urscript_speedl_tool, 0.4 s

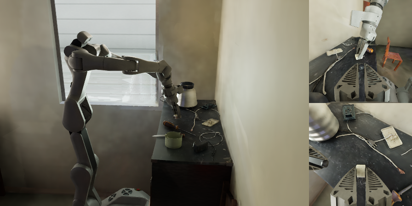R 164 771 1868, 30 94 17, 48 1 -88, 34. L 128 731 1989, 14 47 -87, -99 0 -16, 20. Camera 814, 0 34 94, 100 0 0

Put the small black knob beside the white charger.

speedl(in_tool([-0.008, -0.002, 0.020, 0.00, 0.00, -0.01]), a=5) # right
rq_move(206) # right
speedl(in_tool([0.001, -0.001, 0.001, 0.00, 0.00, 0.00]), a=5) # left
rq_move(246) # left
